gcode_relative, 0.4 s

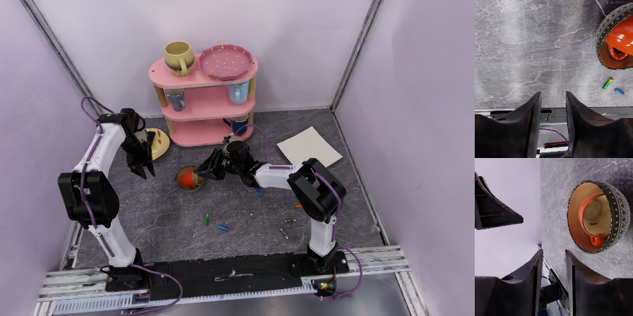R 327 86 136, 43 83 -36, 2 -40 -91, 25. L 323 270 147, 3 -11 -99, 18 -98 11, 26. Camera -176 -25 925, 57 -3 -82, -7 -100 -1

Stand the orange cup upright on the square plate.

T1 G91 G1 X0.0 Y0.9 Z-1.1 A-0.3 B-0.1 C0.2 S24.3
T2 G91 G1 X0.4 Y0.4 Z0.3 A-0.1 B0.2 C0.2 S26.4
